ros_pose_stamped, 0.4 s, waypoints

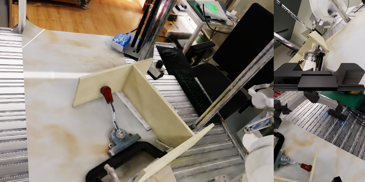R 511 -320 52, 92 40 -5, 22 -61 -76, 44. Camera 325 -509 765, 45 57 -68, 89 -30 34
pose: {position: {x: 0.5113, y: -0.3198, z: 0.0518}, orientation: {x: -0.707, y: 0.163, z: -0.555, w: 0.408}}
gripper: {position: 0.0443}

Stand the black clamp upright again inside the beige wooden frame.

pose: {position: {x: 0.5379, y: -0.3098, z: 0.0518}, orientation: {x: -0.706, y: 0.159, z: -0.558, w: 0.406}}
gripper: {position: 0.0445}
